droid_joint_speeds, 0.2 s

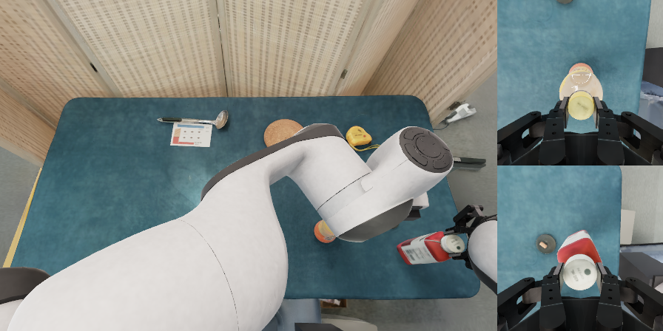R joints -14 -30 -20 -154 -12 125 21, 305 -456 243, 0 0 -100, -100 0 0, 37. L joints -18 16 -36 -111 8 123 -14, 368 -226 228, -3 -2 -100, -100 -2 3, 28. Camera 225 -6 852, 39 2 -92, 2 -100 -1

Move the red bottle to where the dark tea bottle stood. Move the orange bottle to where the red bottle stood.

[0.00, 0.00, 0.00, 0.00, 0.00, 0.00, 0.00, 0.99, 0.00, 0.03, 0.00, -0.02, 0.01, 0.05, 0.00, 1.00]
